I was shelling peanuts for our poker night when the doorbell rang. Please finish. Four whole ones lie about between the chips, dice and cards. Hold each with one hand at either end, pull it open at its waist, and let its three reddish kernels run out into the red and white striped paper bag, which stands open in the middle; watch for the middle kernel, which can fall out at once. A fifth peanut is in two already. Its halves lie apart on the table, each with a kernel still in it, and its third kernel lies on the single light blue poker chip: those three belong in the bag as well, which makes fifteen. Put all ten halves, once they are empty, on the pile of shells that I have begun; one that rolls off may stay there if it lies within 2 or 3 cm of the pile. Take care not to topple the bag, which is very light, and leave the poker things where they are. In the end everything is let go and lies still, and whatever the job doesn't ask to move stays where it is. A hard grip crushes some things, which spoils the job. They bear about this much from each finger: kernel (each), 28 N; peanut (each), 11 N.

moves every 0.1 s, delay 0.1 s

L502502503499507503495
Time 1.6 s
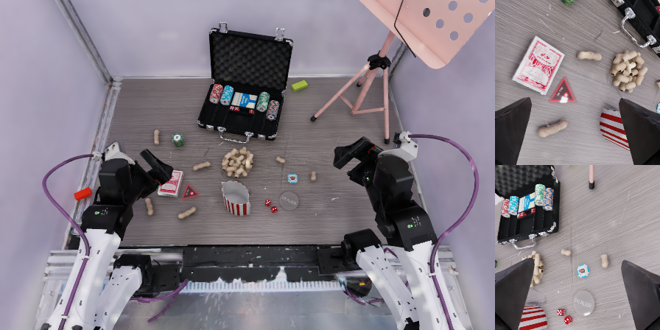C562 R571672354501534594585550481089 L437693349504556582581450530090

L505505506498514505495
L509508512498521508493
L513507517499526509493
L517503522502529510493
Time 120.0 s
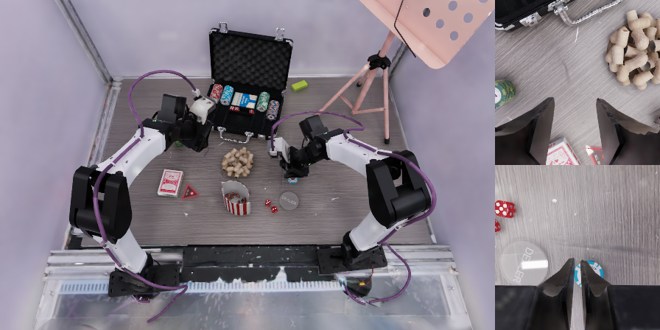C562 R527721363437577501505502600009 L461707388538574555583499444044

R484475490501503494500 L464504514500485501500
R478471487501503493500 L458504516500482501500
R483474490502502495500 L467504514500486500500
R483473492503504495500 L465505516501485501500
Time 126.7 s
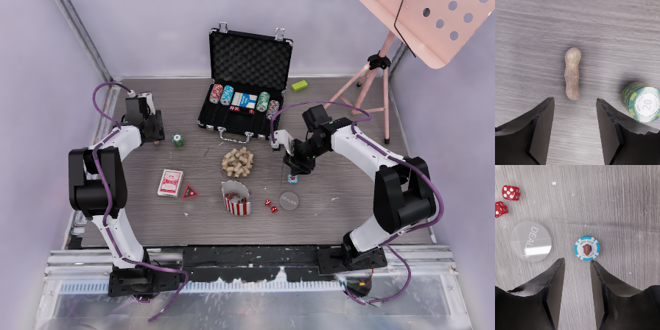C562 R535717365444583502510504599028 L419723403489575565599500516044

R500508506503495507500
R498506504503496507500
R496506503502496506500
R496506502502497506500
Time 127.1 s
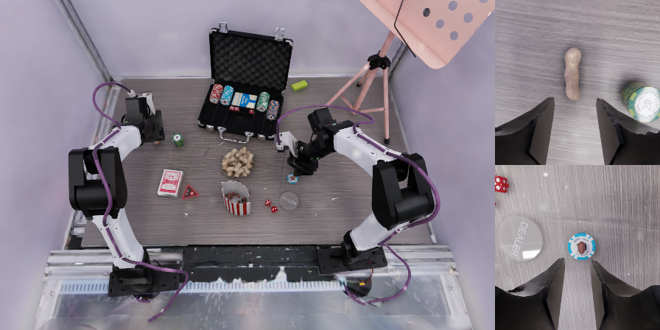C562 R537720366442581502508503600028 L419723403489575565599500516044

R496506502502497506500
R497506502502498506500
R497503502502498506500
R496500502501498505500
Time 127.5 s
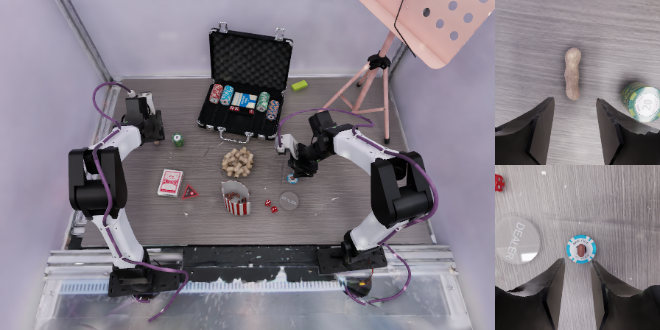C562 R537723366440580503508503600028 L419723403489575565599500516044

R496497502501497505500
R496497501501497504500
R496496501501497504500
R496495501501498504500
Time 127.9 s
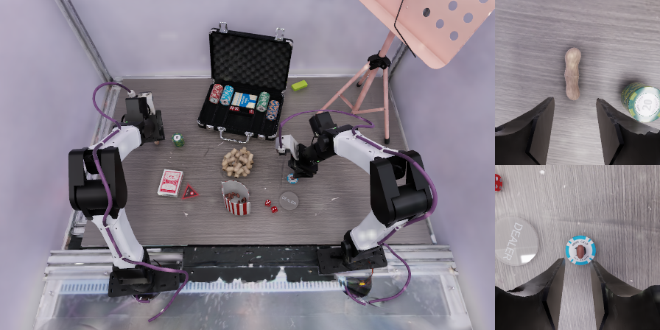C562 R537724366439580502507503600028 L419723403489575565599500516044

R496495501501498503500
R497496501
R498497502
R499497502
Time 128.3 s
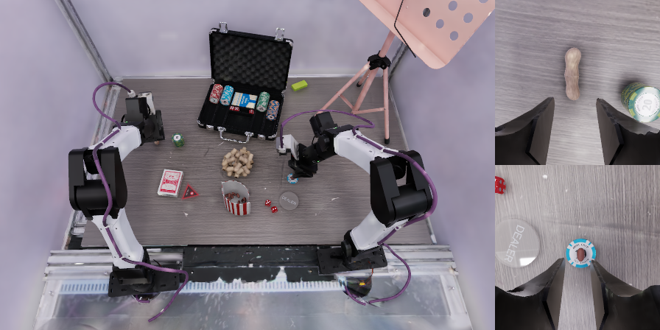C562 R536723366437578501506503600028 L419723403489575565599500516044

R499498502
R500498502
R500498502
R500498502
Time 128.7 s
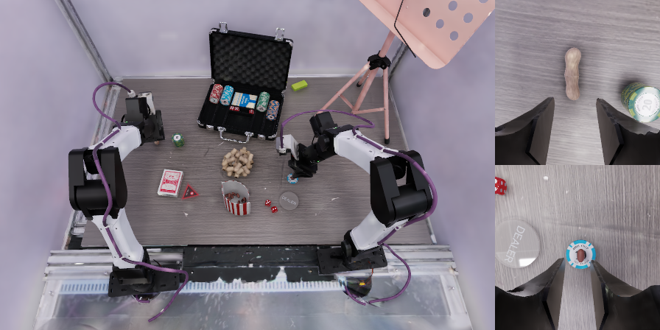C562 R536723366437578502505502600028 L419723403489575565599500516044

hold
hold
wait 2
R501504499500501500495
R501507499500501500495
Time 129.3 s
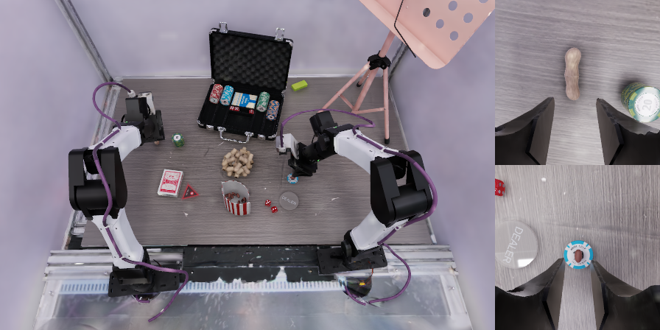C562 R536722366437578502505502600027 L419723403489575565599500516044

R501510499500501500493
R501513499
R501516497
R502518496
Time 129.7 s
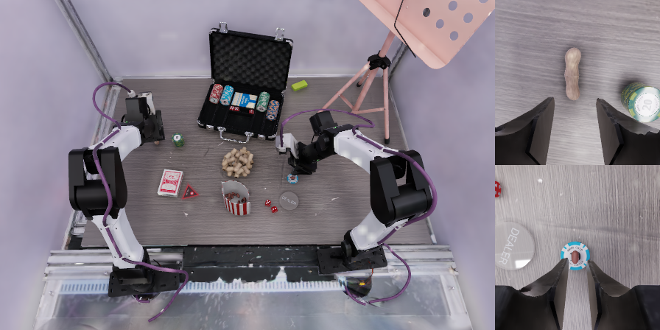C562 R535723367437577503505500600021 L419723403489575565599500516044

R502518496
R502517496
R502517496
R502517496
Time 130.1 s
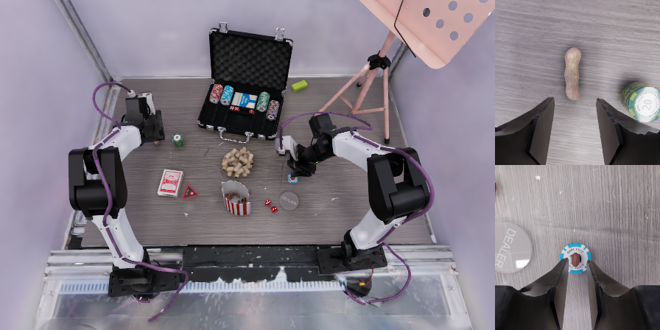C562 R535726367437577503505501600021 L419723403489575565599500516044

R502517497
R502518497
R502517497
R502514496
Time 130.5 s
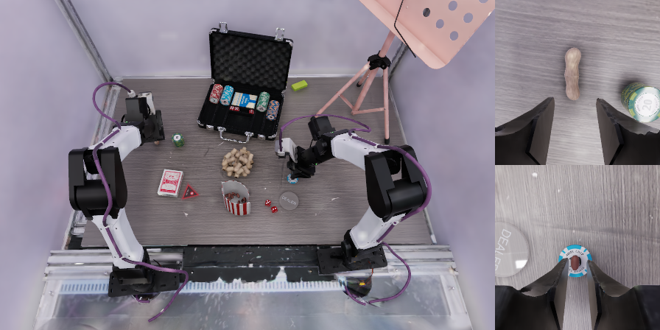C562 R535729367437577503505501600021 L419723403489575565599500516044

R502510496
R502508496
R502507495
R502507495
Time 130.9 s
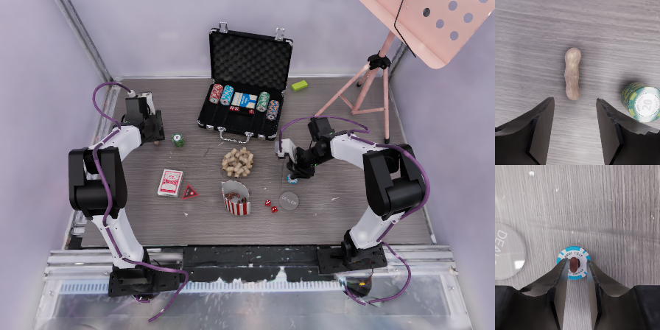C562 R535730368437577503505500600021 L419723403489575565599500516044

R503508494
R502507495
R502504497
hold
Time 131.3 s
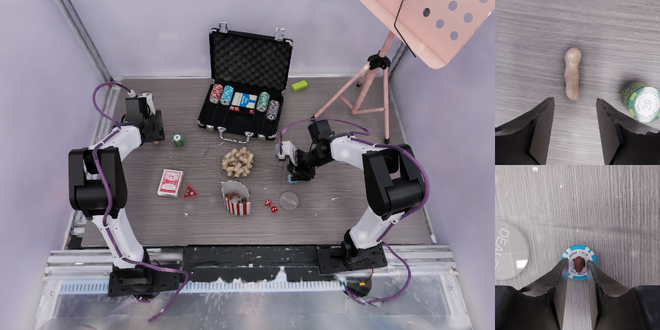C562 R536732366437577502505502600021 L419723403489575565599500516044

hold
hold
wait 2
R500501500499500499495
R499502500499500499495
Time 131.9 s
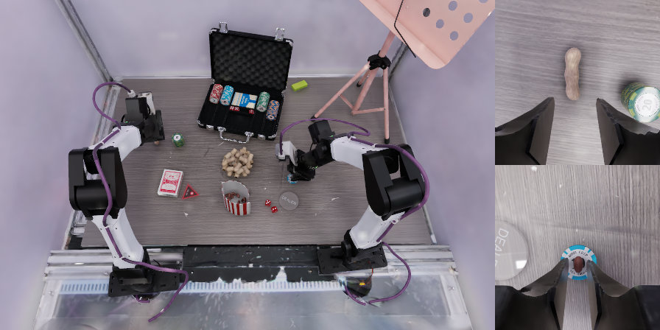C562 R536732366437577503506501600020 L419723403489575565599500516044

R499502500499499499493
R499501500500499500494
R500499502501500500494
R500498502501500500495
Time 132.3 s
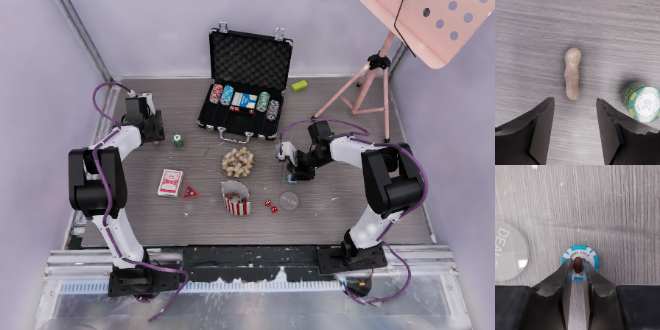C562 R536733366437578502506503600010 L419723403489575565599500516044

R499498501
R499498501
R499498501
R500498502
R500498502
R500498502
R500498502
R500498502
R500498501
R499498501
R499499501
R500499502
R500499502
hold
R500499501
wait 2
R496489499
R492480497
R481466491500500498500
